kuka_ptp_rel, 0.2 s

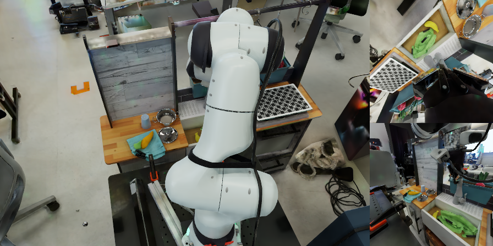R joints -22 37 4 -115 14 167 3, 626 -206 199, 27 0 -96, 55 82 16, 0. Camera -274 148 1166, 60 -14 -79, -22 -98 0

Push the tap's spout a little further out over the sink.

PTP_REL {A1 0.08, A2 0.01, A3 -0.05, A4 -0.01, A5 0.07, A6 0.01, A7 -0.01}
GRIP(0.0)
